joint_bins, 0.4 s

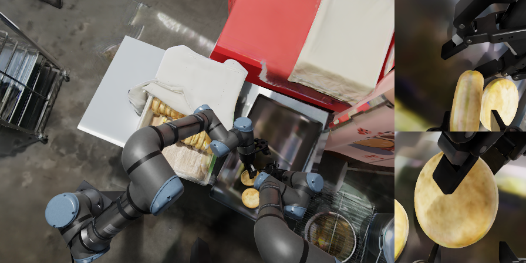R joints -88 -137 -104 -39 119 -111, 551 -281 19, -18 49 -86, 94 34 -1, 63. L joints -111 -145 -79 -58 53 19, 527 -224 65, -38 -50 -78, -46 -62 63, 44. Camera 321 -58 1346, 18 12 -98, 56 -83 0

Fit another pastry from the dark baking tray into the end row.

128 128 128 128 128 128 181 128 128 128 128 128 128 75
